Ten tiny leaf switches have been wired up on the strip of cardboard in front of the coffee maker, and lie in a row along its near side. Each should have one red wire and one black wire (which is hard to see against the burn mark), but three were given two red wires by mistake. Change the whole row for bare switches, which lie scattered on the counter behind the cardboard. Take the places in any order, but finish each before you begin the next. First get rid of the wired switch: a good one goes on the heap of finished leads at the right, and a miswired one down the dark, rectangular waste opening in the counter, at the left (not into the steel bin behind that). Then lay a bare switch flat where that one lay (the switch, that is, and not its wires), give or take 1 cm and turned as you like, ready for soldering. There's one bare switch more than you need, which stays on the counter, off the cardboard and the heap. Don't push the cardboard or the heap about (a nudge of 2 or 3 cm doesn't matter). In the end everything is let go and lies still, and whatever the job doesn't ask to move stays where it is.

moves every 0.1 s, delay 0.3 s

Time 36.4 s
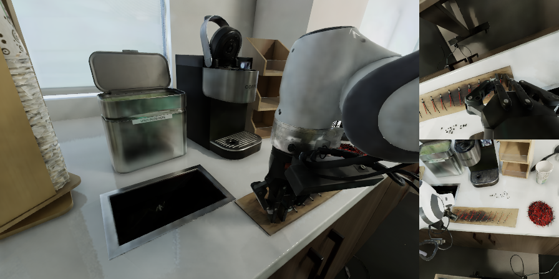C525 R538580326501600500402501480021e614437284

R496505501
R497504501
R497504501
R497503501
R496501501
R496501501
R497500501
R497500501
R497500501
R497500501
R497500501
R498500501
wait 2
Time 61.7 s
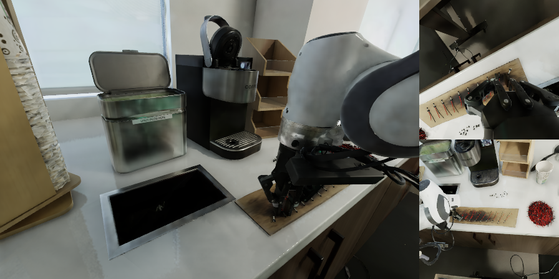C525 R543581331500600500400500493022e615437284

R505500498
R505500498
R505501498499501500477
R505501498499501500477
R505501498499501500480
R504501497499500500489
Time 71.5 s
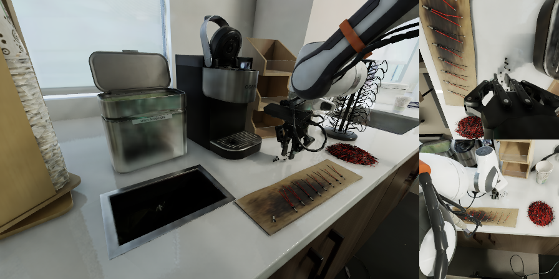C525 R570579394500600500447500585022e611446306

R499510500
R499511501
R499511501
R499510502
R499509502
R499508502
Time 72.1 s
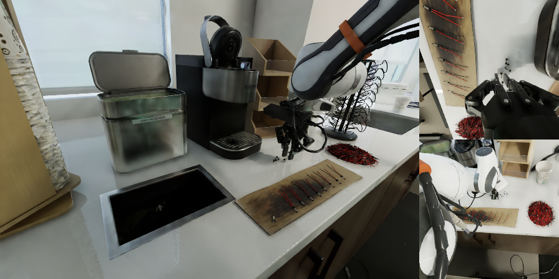C525 R570580393500600499447501585022e611446306

R498507502
R498507502
R499507502
R499505501
R500503501
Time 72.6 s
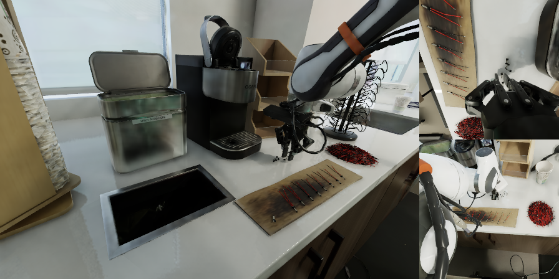C525 R570581393500600499447501585022e611447306

hold
hold
hold
R500500501500500500477
R500500501500500500477
R500500500500500500480
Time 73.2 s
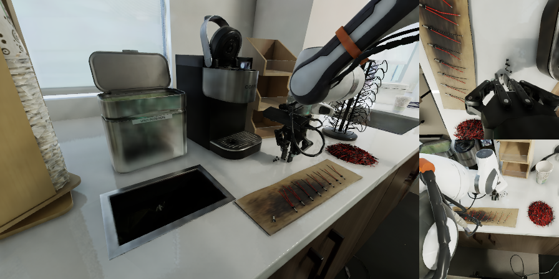C525 R570582394500600500447500585022e610447307

R500500500500499500489
R500495500500499500495
R500491500500499500495
R499481498500498500495
R498471496
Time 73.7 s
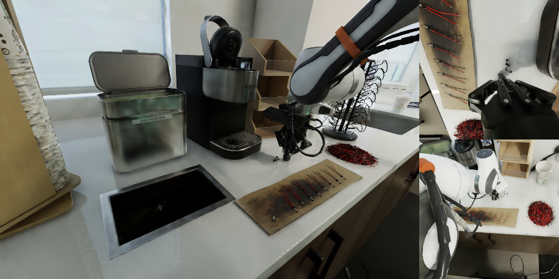C525 R570582394500600500447500585005e610447307

R494470483500491500495
R491472469499485499495
R485479447498475499495
R482485429498468498495
R479489415499461498495
R478489408500457498495
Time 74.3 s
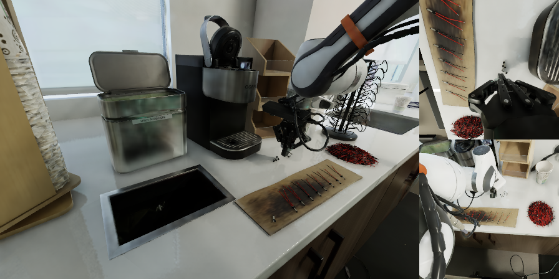C525 R565577391498600501438498578005e612444303

R477489406501455499495
R478489407502454499495
R480491412502455500495
R481492417502456500495
R487496431502463500495
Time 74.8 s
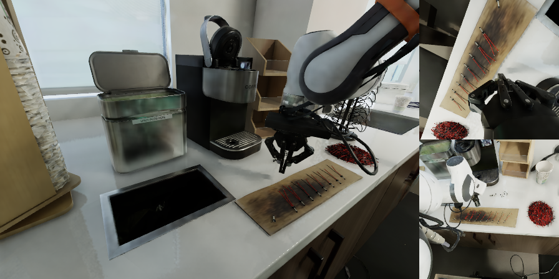C525 R552576359500600498407501537005e615439292

R491500444503469500495
R497505464503478500495
R501509479503485500495
R505508491502492499495
R505507497502495499495
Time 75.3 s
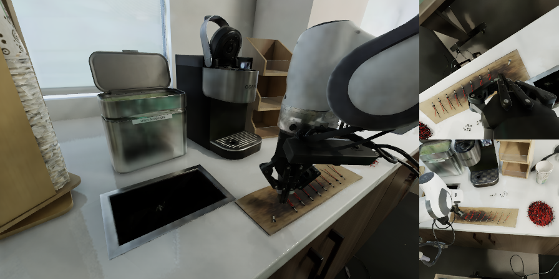C525 R543577333500600498400500492005e617436283

R504505500502497499495
R503504501
R503503500
R503502500
R503501500
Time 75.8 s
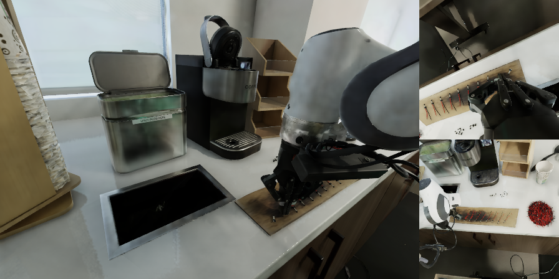C525 R544580331500600499401499487005e616436283

R503501500
R503501501
R502500500
hold
hold
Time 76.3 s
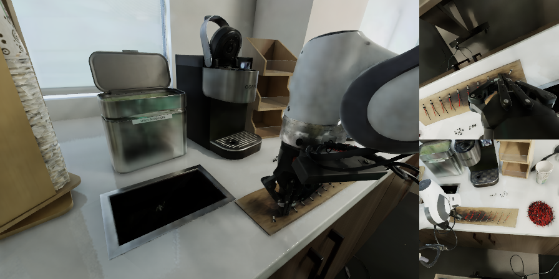C525 R544580331500600499401500485004e616436283

hold
hold
hold
R501499501500501500518
R501499500500501500518
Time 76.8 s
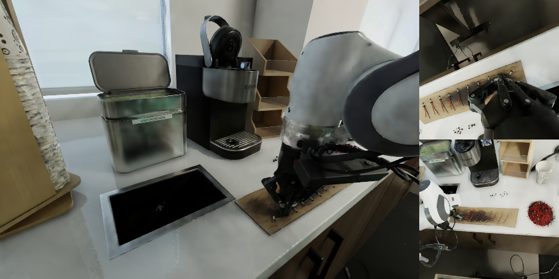C525 R544581331500600500401500484004e616436283

R500494500500500500517
R500490500500500500508
R502485501
R505482501
R516485505
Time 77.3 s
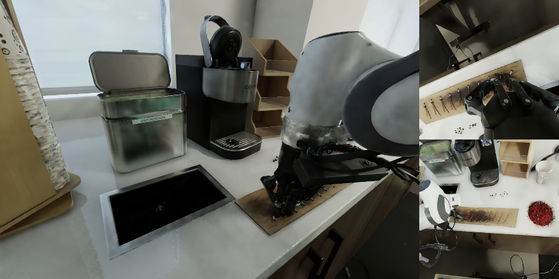C525 R544580331500600500401500485023e616436283

R527489507
R529497507
R528502506
R519505503498498499500
R512507501499497499500
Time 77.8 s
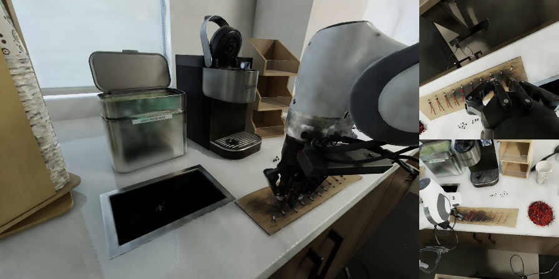C525 R547577334499600501401499487023e619435281

R506506501
R503506501
R502506502
R501505503
R501505503
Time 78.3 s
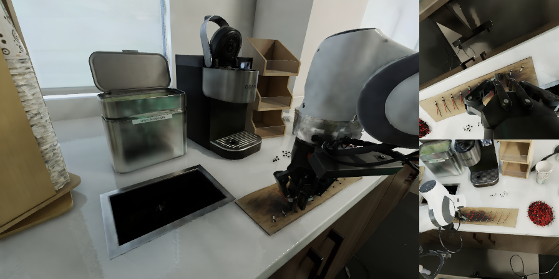C525 R552579334501600500401501487023e620435281

R500504503
R500504503
R500504503
R500504503
R500503503
R500502503
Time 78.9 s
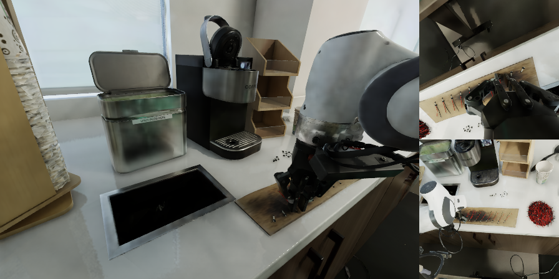C525 R552580334501600500401501487023e620435282

R499501502
R497500501
R497499500
R497499500
R498499500
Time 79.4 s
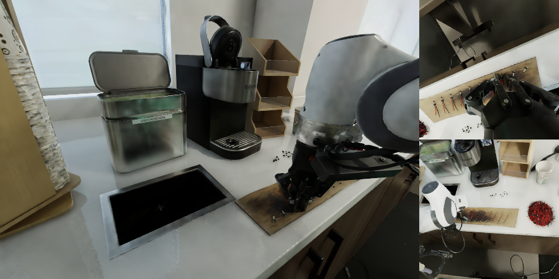C525 R553581334501600500401501485023e620435282

hold
hold
hold
hold
hold
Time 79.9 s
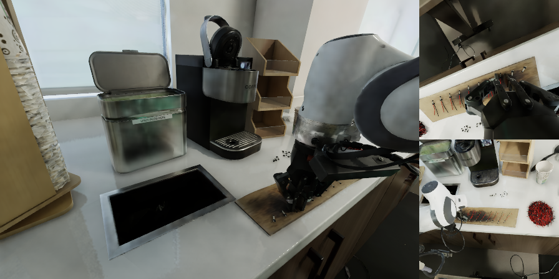C525 R552581335500600500401501484023e619435282

R500500498499501500477
R500500498499501500477
R501500499499500500480
R501500499500500500489
R501495499500500500495
R501491499500500500495
R500481499500500500495
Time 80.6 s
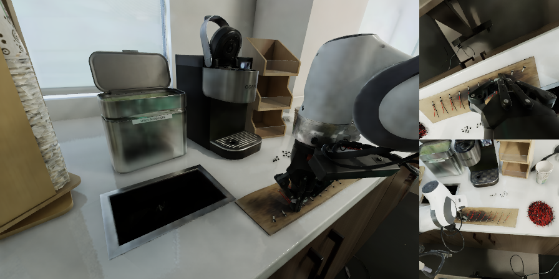C525 R552581335500600500401500485004e620435282

R499472499
R488471500
R479475501
R460483503
R445491505
R427497507
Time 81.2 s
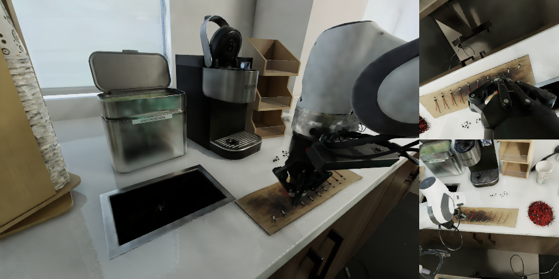C525 R549575336500600500401500485004e619435282

R415503510
R408506513499502498495
R405508516499502497495
R410510518500502497495
R415511519501502497495
